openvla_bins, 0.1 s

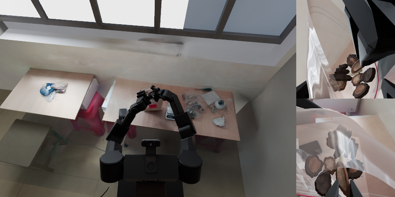R 12 -34 1342, -76 -5 65, 42 -79 44, 12. L -20 -28 1296, 18 -46 87, 46 82 34, 78. Camera 1367, -1 -55 -84

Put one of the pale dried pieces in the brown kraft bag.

130 126 123 128 128 128 19 128 128 128 128 128 128 107
